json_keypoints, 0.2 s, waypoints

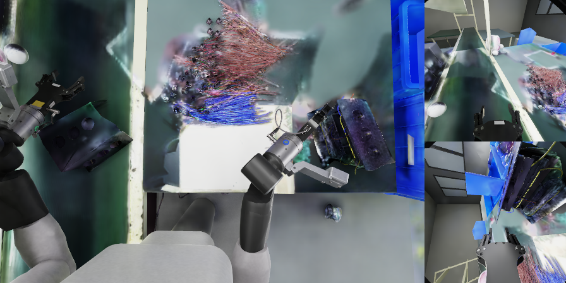R 378 -371 176, 63 -67 -39, -34 21 -92, 38. L 469 317 178, 79 -21 -58, -28 -96 -2, 70. Camera 255 -118 848, 6 6 -100, 1 -100 -6
{"right": {"points": [302.5, -290.7, 222.5, 388.1, -377.2, 202.2, 368.5, -365.0, 149.3]}, "left": {"points": [374.4, 343.2, 247.4, 456.7, 274.1, 177.4, 481.6, 360.9, 179.3]}}

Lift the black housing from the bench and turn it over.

{"right": {"points": [294.0, -291.2, 248.8, 367.2, -386.7, 221.7, 353.8, -365.1, 170.2]}}
